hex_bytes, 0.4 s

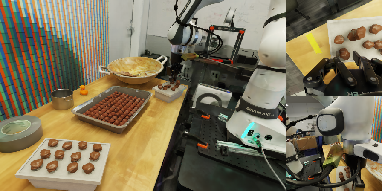R 221 324 939, 0 100 -3, -70 -2 -71, 37. Camera 417, 5 44 90, 99 -11 0

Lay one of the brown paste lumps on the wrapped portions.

8028027FB80F80E80CB94
